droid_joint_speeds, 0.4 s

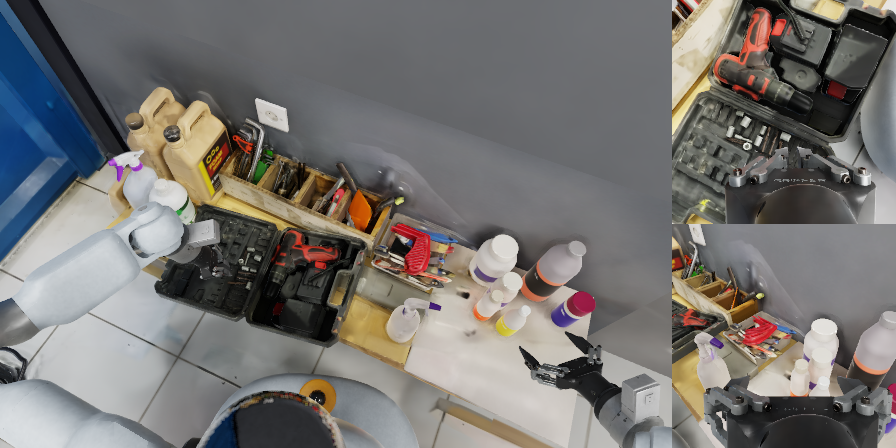R joints -145 49 111 122 56 -29 -46, 297 -452 298, 74 31 -60, 38 -93 -1, 102. L joints -22 -21 68 -106 -30 42 55, 444 239 156, 12 -27 -96, -97 -23 -6, 12. Camera 22 -46 1209, 48 3 -88, 8 -100 1

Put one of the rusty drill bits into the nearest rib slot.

[0.00, 0.00, 0.00, 0.00, 0.00, 0.00, 0.00, 0.00, -0.10, -0.50, 0.67, 0.26, -0.51, -0.14, -0.59, 0.89]
